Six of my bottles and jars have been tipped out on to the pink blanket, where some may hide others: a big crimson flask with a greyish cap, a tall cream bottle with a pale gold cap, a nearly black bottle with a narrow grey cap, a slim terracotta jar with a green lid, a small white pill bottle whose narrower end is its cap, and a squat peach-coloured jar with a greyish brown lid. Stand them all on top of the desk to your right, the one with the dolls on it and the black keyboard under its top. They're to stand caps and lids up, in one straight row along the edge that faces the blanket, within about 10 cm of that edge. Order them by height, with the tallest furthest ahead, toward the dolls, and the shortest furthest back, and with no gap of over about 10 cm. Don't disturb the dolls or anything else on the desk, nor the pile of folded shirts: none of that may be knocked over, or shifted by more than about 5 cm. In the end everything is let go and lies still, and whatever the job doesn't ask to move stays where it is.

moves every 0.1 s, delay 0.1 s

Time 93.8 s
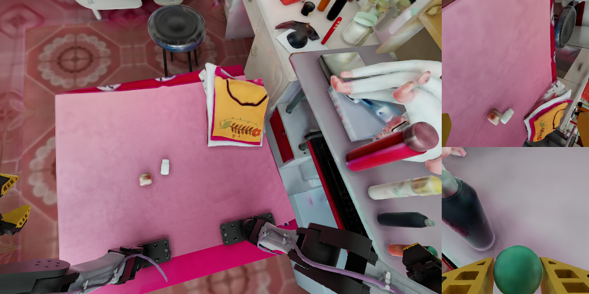C571 R632620226551559563578500437030 L386645260522566572511425565093

R509497508508500496490
R507498508507499496490
R506499507505500496490
R504499506504500497490
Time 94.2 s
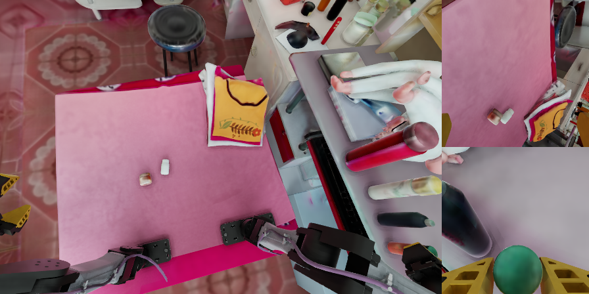C571 R634621226552555565577502436030 L386645260522566572511425565093

R503502506502500498490
R503505505
R503507505
R503507504
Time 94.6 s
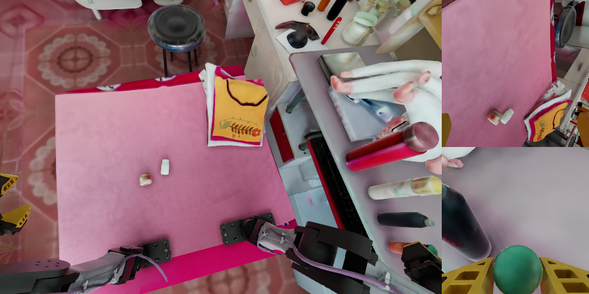C571 R634621227554553566577500436030 L386645260522566572511425565093

R503507504
R502507504
R502507504
R502507503
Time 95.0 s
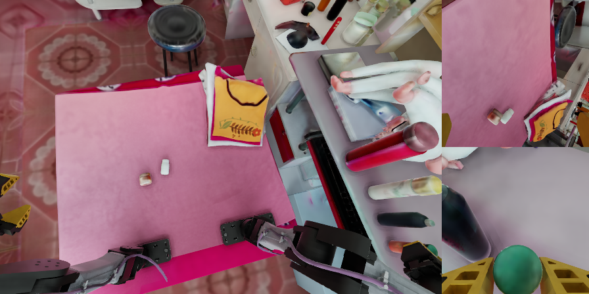C571 R634621227554552566577500436030 L386645260522566572511425565093

R502507503
R502507503
R502507503
R501504502500500501514
R500502500
R500502500500500500530
R501499501500500499518
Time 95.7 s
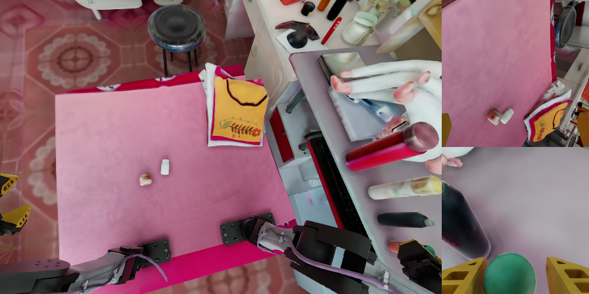C571 R634621227554553565577501436050 L386645260522566572511425565093

R501498503501499499510
R501498503
R501498503
R501498503
R497494498501501499500
R493491493501503499500
R486486489500505499500
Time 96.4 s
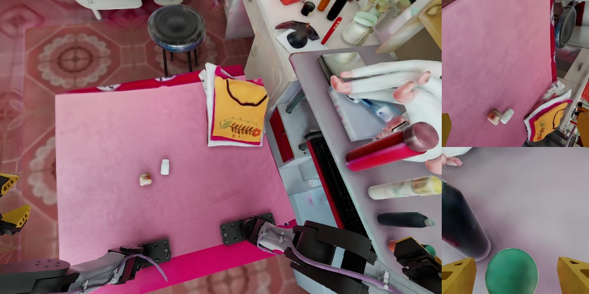C571 R634622226554553565576501435060 L386645260522566572511425565093

R480482486499506499500
R467480495494506499500
R456478504489505499500
R460479510488503499500
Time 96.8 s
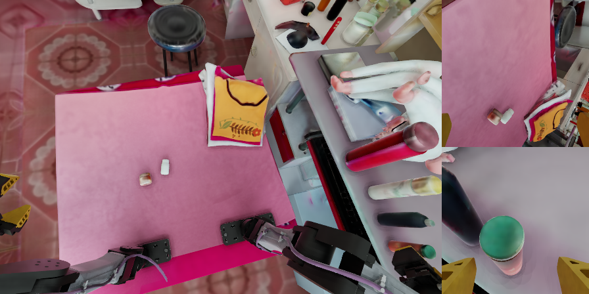C571 R628619221558556559571500430060 L386645260522566572511425565093

R458490516489502502500
R460503519490502507500
R457510522489502510500
R465506518491501507500
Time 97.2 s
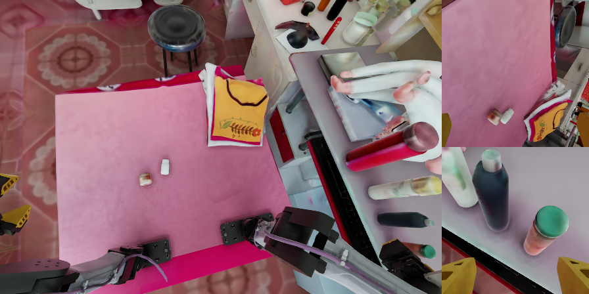C571 R617618226558563551570493429060 L386645260522566572511425565093

R466506521492500507500
R466510524493500509500
R463514529493500511500
R468509523495501509500
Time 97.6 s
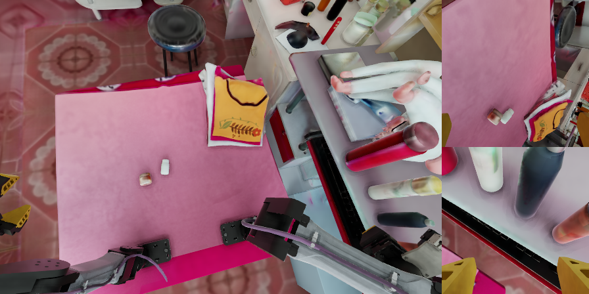C571 R608620234552571548573491433060 L386645260522566572511425565093

R468510522495501509500
R469513523496501511500
R465517528496499513500
R471512520497501510500
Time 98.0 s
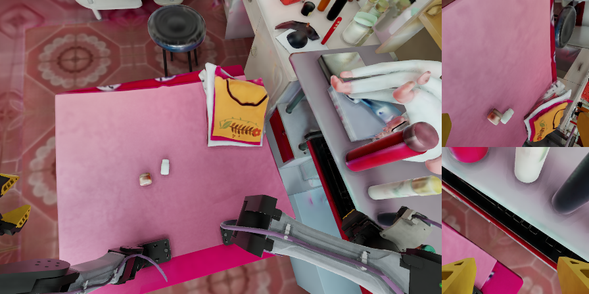C571 R599624243544577547577495437060 L386645260522566572511425565093

R470512519497501510495
R469515520497500511495
R466517526497498512500
R473512518497501509500
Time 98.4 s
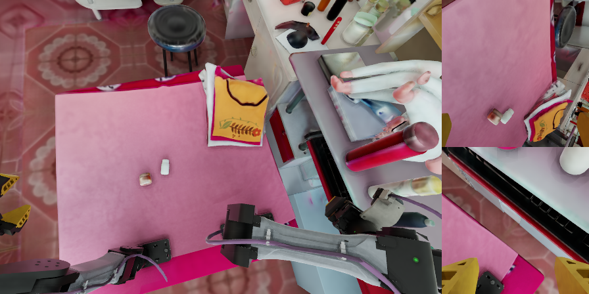C571 R589629252531583547582502443055 L386645260522566572511425565093

R472512516497502509500
R471514516497501510500
R468517519496499511500
R466517518496499511500
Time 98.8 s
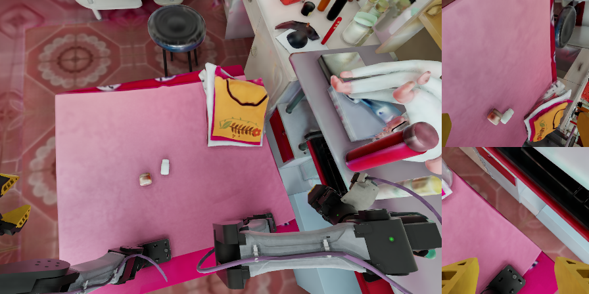C571 R579634260518587547586510450055 L386645260522566572511425565093

R466517517495500511500
R472514513495501509500
R473513513495501508500
R473514513495501507500
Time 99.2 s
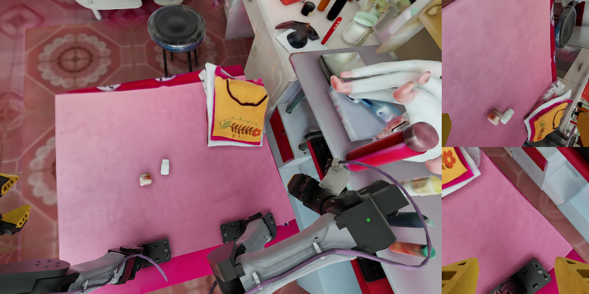C571 R568639266502591542589518457055 L386645260522566572511425565093

R477512511496502505500
R478511512496502503500
R477511514496502503500
R480510514497502502500
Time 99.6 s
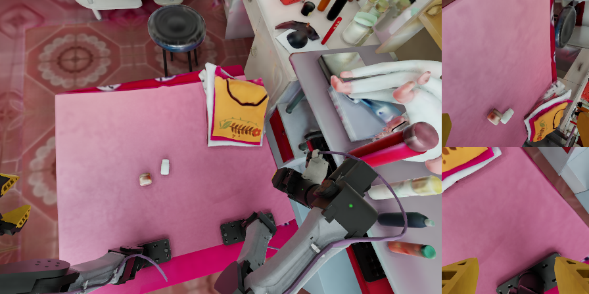C571 R558643270492593536590522463055 L386645260522566572511425565093

R479511514497503502500
R478511515497503501500
R479510515498502501500
R477511516498503501500
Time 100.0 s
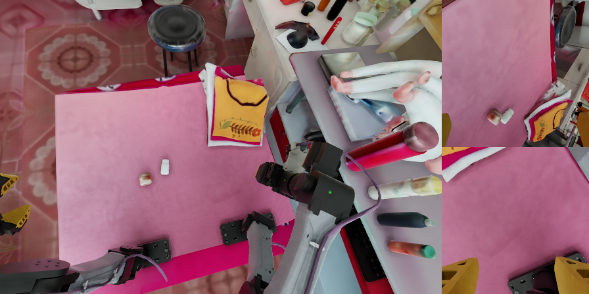C571 R547648273485594529592524469055 L386645260522566572511425565093

R475512518498503501500
R472513519498502501500
R471513520499503501500
R470512520500504501500
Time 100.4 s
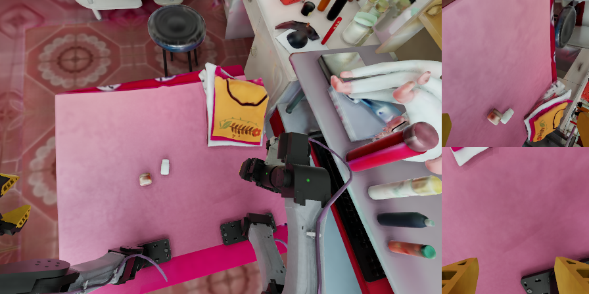C571 R536653276480596521593526473055 L386645260522566572511425565093

R467512520500504501500
R477508518502505501500
R476509518502505501500
R473510518502504501500
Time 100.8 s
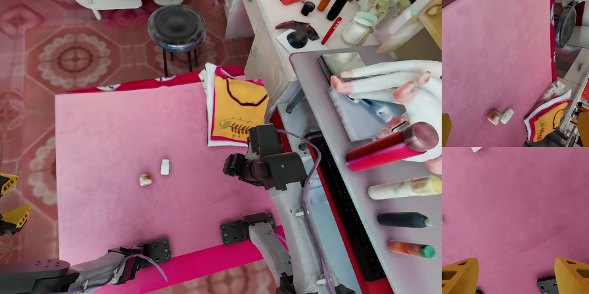C571 R525657279477596516593527474055 L386645260522566572511425565093

R464512518501502502500
R472509516502503501500
R472508516502504501500
R469508516502504502500
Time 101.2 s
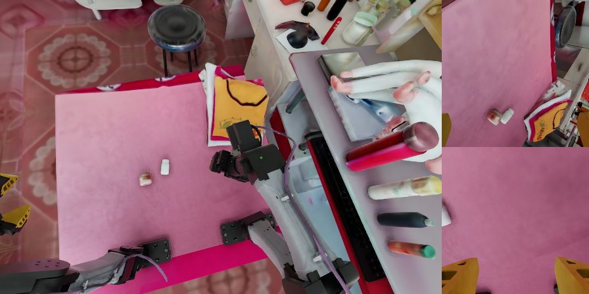C571 R514662281475596511593527476055 L386645260522566572511425565093

R462511516501502502500
R470507515502503502500
R468505516502502502500
R464504517501501502500
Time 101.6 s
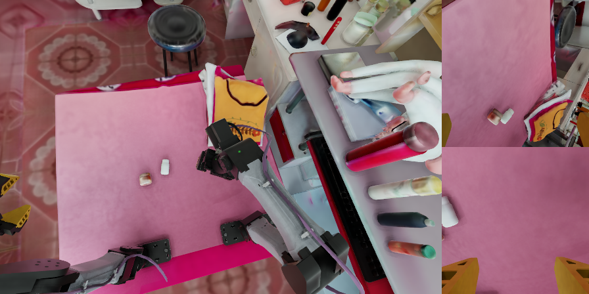C571 R506666282475597507594526477055 L386645260522566572511425565093

R456505517500500501500
R463499518502501502500
R462497519502500502500
R460497519501499501500
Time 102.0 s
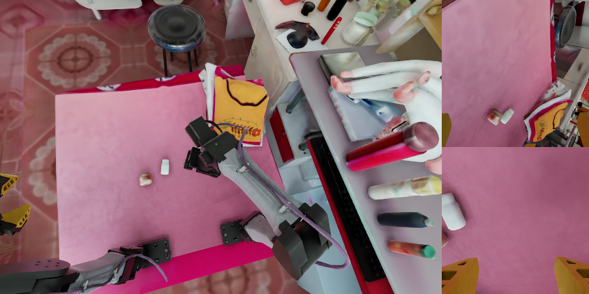C571 R494671284477597500595523480055 L386645260522566572511425565093

R453501519499497500500
R462500515499498500500
R464500514497497499500
R464500514495496498500
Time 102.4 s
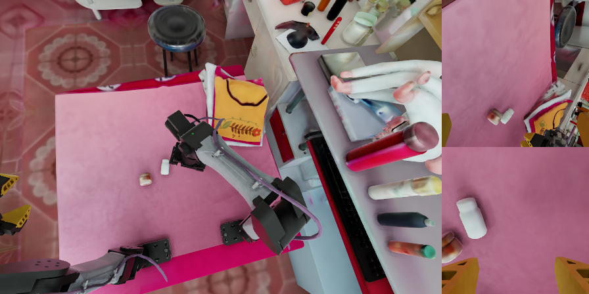C571 R484674288479598496597520484055 L386645260522566572511425565093

R462501512493495496500
R473502504493496496500
R481500499492495494500
R486499497491494493500
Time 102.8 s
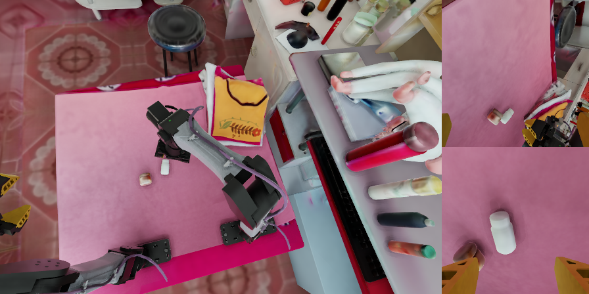C571 R473676293483598489598515488055 L386645260522566572511425565093

R486499499491493493500
R489500496491493493500
R495499493492494494500
R496498493492494494500
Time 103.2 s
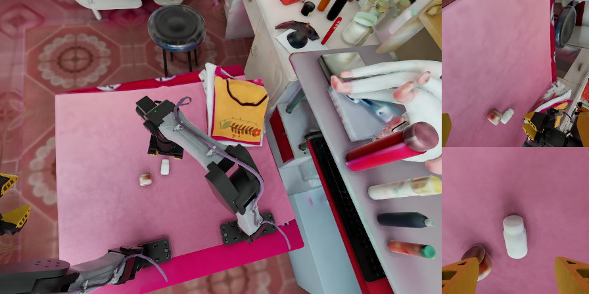C571 R468678295489598482599510492055 L386645260522566572511425565093

R497498493492493494500
R495498494491493493500
R497498492491493493500
R499498491491493493500
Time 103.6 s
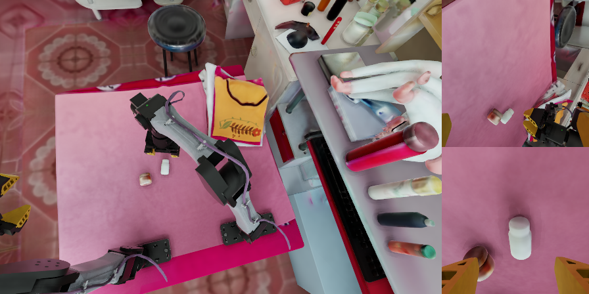C571 R465678296494597477600505497055 L386645260522566572511425565093

R501497489490493492500
R502496490491494493500
R504496489493496495500
R506496488494497496500
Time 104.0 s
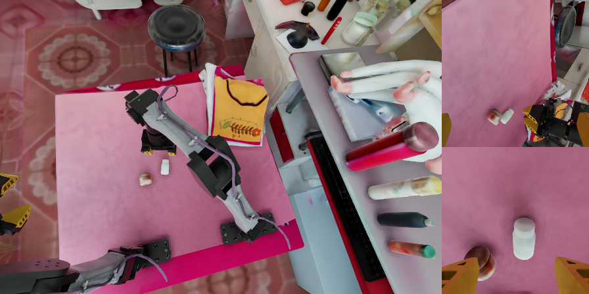C571 R465679297498596473600502500055 L386645260522566572511425565093

R505496489495498497500
R504496490496498497500
R503496491497499497500
R502497493497499498500
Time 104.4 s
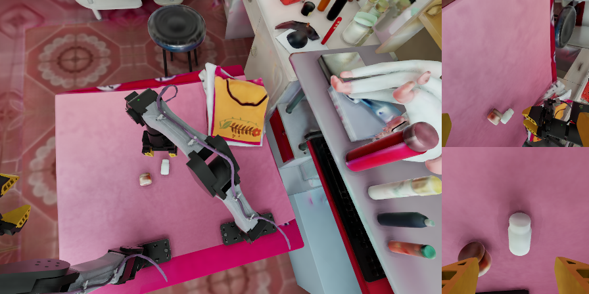C571 R466678295500595470600500502055 L386645260522566572511425565093

R501498496
hold
hold
hold
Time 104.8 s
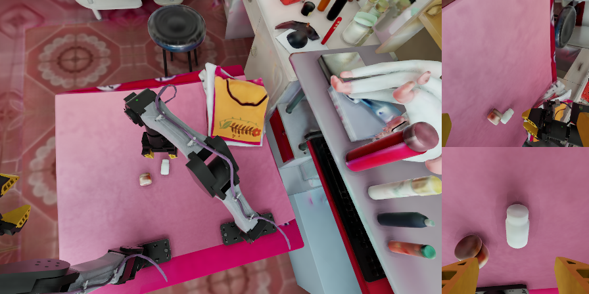C571 R466678293502595468600499502055 L386645260522566572511425565093

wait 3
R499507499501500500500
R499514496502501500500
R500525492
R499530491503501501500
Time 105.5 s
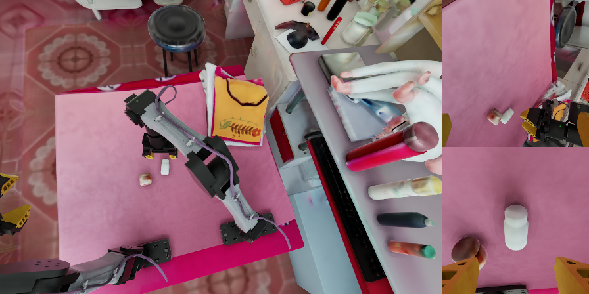C571 R467682292504594466600497503055 L386645260522566572511425565093

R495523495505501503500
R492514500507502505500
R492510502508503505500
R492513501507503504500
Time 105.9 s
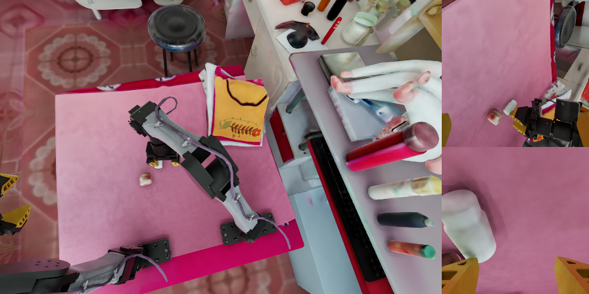C571 R468687289504594466600497504055 L386645260522566572511425565093

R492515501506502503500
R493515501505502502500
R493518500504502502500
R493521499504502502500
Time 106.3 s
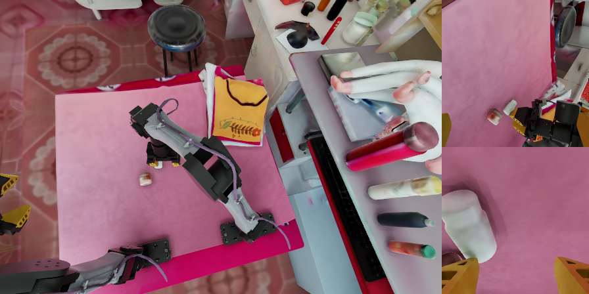C571 R468687289503594467600498503055 L386645260522566572511425565093

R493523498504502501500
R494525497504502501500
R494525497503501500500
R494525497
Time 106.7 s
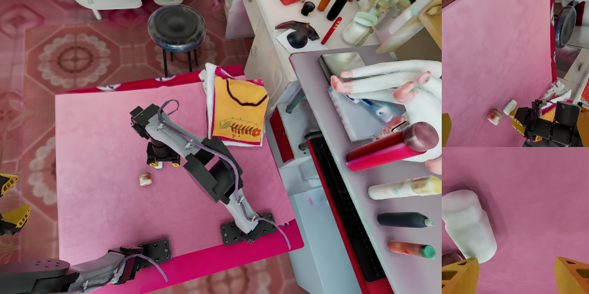C571 R468688289501595469600499502055 L386645260522566572511425565093

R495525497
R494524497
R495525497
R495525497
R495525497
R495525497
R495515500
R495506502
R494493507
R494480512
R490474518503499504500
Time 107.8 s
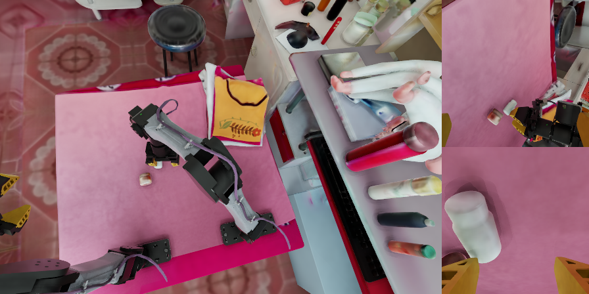C571 R465686290500595470600501503055 L386645260522566572511425565093

R490472521502497507500
R493484515501495507500
R498495511499496505500
R500502506498497503500
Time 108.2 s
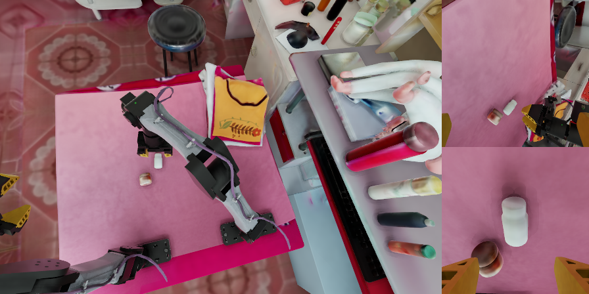C571 R461679296494596473599509507055 L386645260522566572511425565093

R497502506499497504500
R495501507500497505500
R497499507500498504500
R498500507501499503500
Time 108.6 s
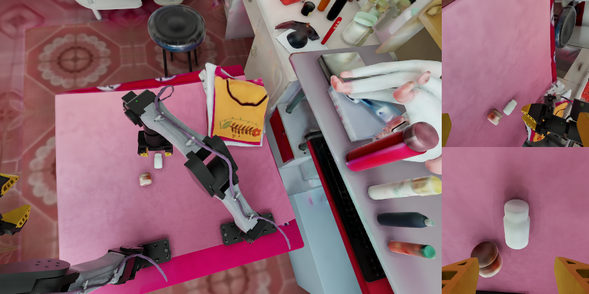C571 R460679296492595471599511510055 L386645260522566572511425565093

R499500505
R501500504
R501500504
R501500504
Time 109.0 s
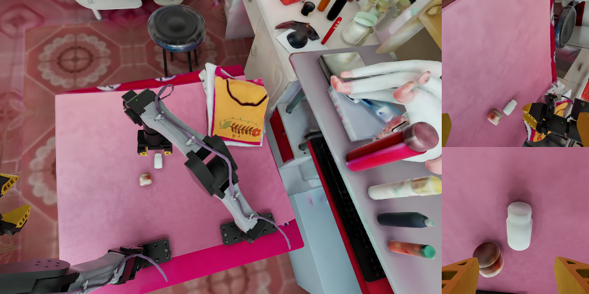C571 R460679297491595471599512511055 L386645260522566572511425565093

R500501503
R500500503
R499500502
hold
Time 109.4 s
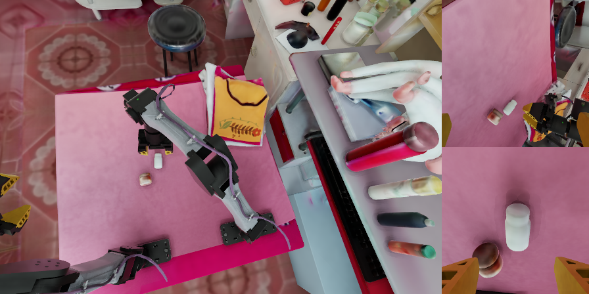C571 R460679297491595471599512510055 L386645260522566572511425565093

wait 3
R498512499499500501500
R498522497
R499524495498500500500
R498524495
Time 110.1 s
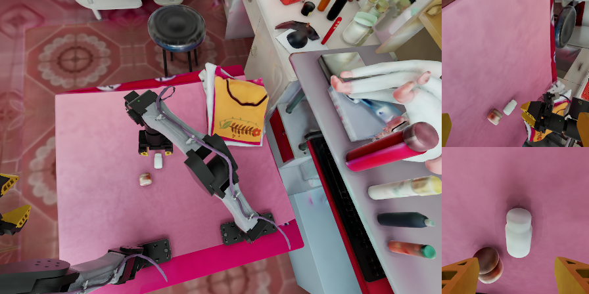C571 R460684297491595470599513510055 L386645260522566572511425565093

R496520496
R496521495
R497519494499500499500
R497514495
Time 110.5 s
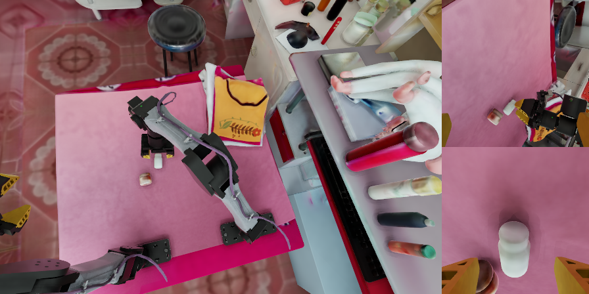C571 R460688296490595470599514510055 L386645260522566572511425565093

R497514495
R498515493
R499516492
R498517491
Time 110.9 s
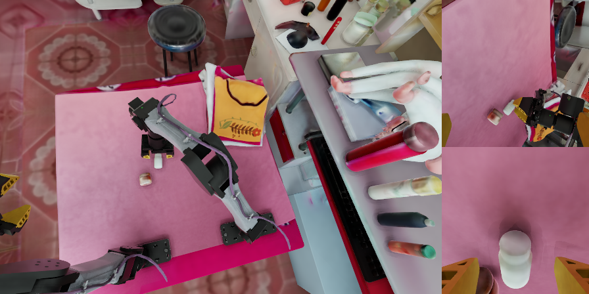C571 R460691297489595471598514510055 L386645260522566572511425565093

R498515491
R498512491
R498510492
R499508492
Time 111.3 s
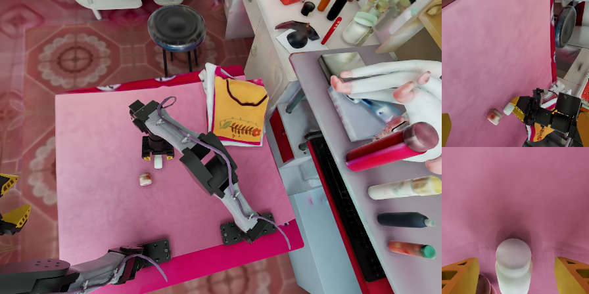C571 R460692296489595471598514511055 L386645260522566572511425565093

R499507493
R499507492498501498500
R499507492498501498500
R500506493
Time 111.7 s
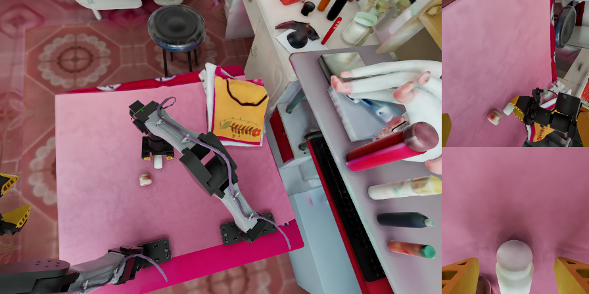C571 R459693295489595471598514511055 L386645260522566572511425565093

R500504496
R500503498
R500503498
R500503497499500499460
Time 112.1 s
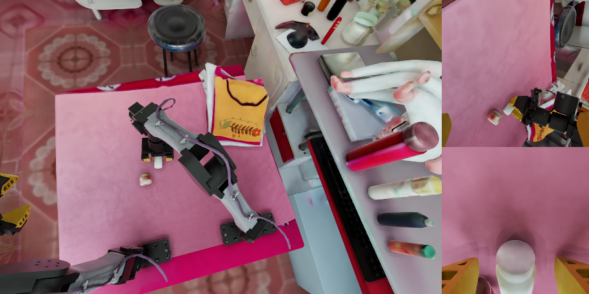C571 R459693295490595470599514510055 L386645260522566572511425565093

R500503498499500499460
R500502499499500500463
R501501499500500500476
R500501499500500500476
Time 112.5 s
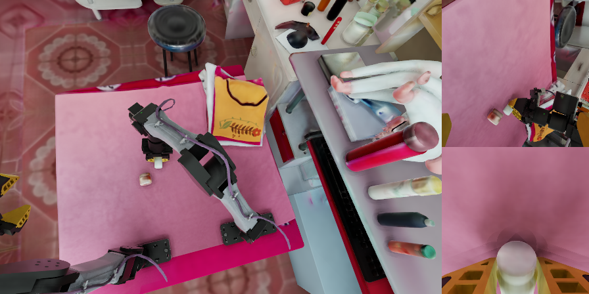C571 R459694295490595470599513509025 L386645260522566572511425565093

R501501499500500500476
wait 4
R501491499
R501481499
R508468501
R515455502501502499490
R531441504504504499490
R544429508507505500490
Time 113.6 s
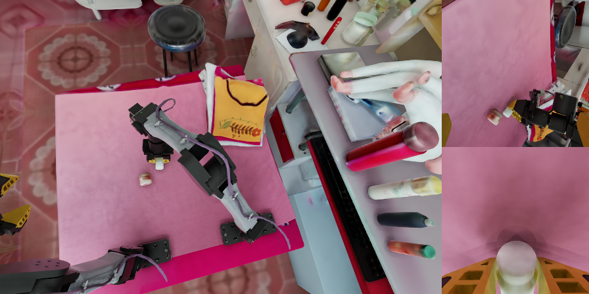C571 R463690293492594467599511508025 L386645260522566572511425565093

R539434509508505501490
R543442508509505500490
R544456504508503498490
R550461500507503496490
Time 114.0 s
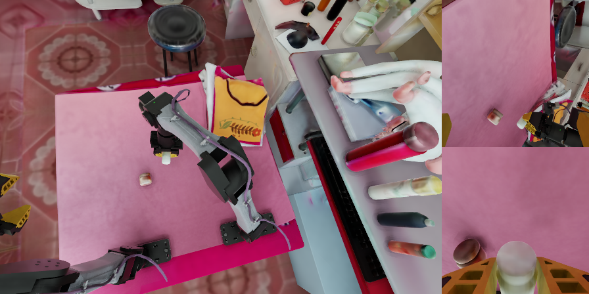C571 R471678294489595472599512502025 L386645260522566572511425565093

R541463502508502497490
R544461504510502498490
R547462501510502497490
R553462499510503497490
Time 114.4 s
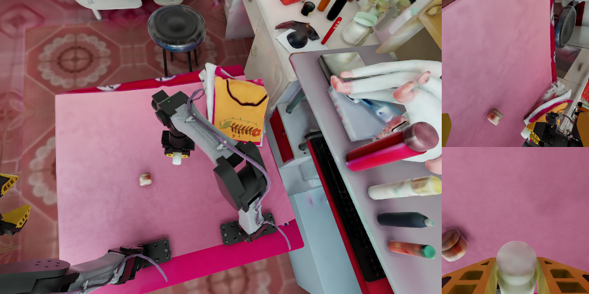C571 R481673294489596474599510497025 L386645260522566572511425565093

R544465500510502497490
R545467498510502497490
R547470495510501496490
R554471492510502496490
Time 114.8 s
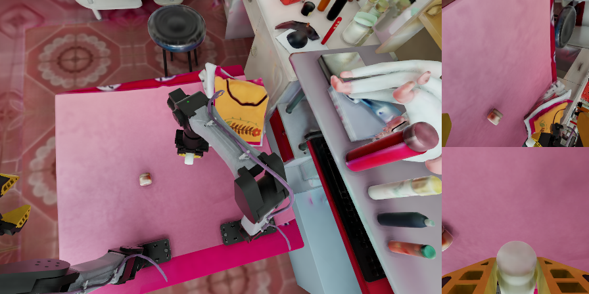C571 R492668292490597479599509493025 L386645260522566572511425565093

R547472496510502496490
R547474494510502496490
R548477491510502496490
R554479487510503495490
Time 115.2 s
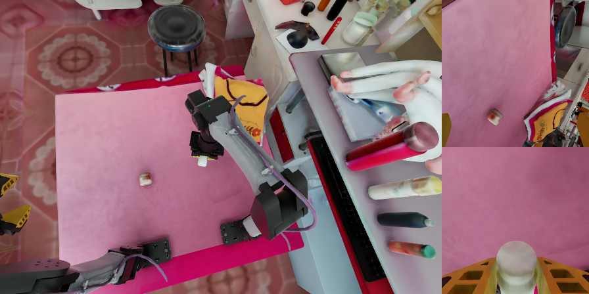C571 R506664290490598485599508487025 L386645260522566572511425565093

R545478491511501495490
R544479490512501495490
R547482488511501494490
R554484485511503493490
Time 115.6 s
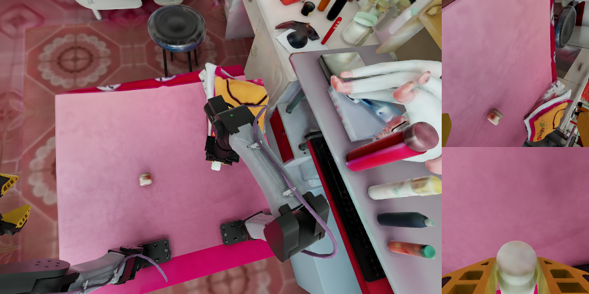C571 R515662286491599490598507483025 L386645260522566572511425565093

R545484490511502493490
R544485487511502493490
R547486485511502492490
R554487483512503491490
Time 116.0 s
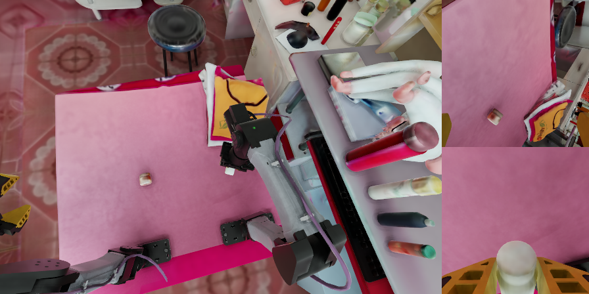C571 R529661282494600498597506476025 L386645260522566572511425565093

R545486487511502491490
R544485486511501490490
R546485485511501489490
R552485482512503487490
